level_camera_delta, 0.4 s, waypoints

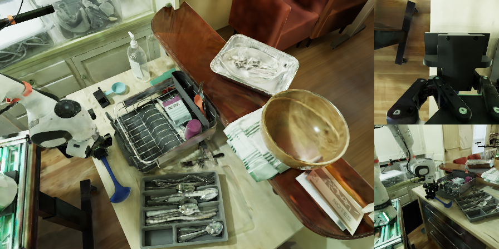R -356 917 400, -4 100 4, 84 1 54, 46. Camera 960, 0 86 50, 100 -1 0

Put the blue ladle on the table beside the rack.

R514514503499503499460
